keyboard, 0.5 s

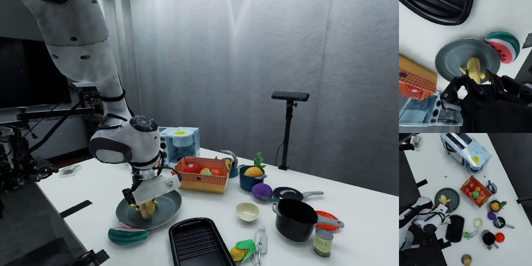R -217 415 614, -20 91 36, -82 5 -57, 55. Camera 499, -1 27 96, 100 5 0

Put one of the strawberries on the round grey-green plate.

> d39 r46 w36 k5 e3 x1
